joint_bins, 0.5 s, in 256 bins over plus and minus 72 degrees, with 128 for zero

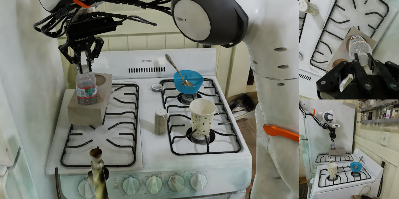R joints 78 19 -47 -100 15 113 12, 504 377 269, 0 0 -100, -25 97 0, 24. Camera -389 393 759, 80 -20 -57, -24 -97 0

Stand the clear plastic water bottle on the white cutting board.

126 127 127 146 126 110 130 1
